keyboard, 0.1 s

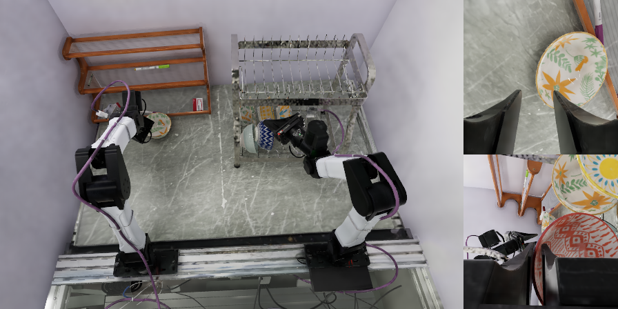R 122 793 589, -57 10 81, 26 96 6, 10. L -337 882 611, -31 82 48, 44 -32 84, 39. Camera 973, -1 86 50, 100 1 0

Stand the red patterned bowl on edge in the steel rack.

R> x10 L> x1
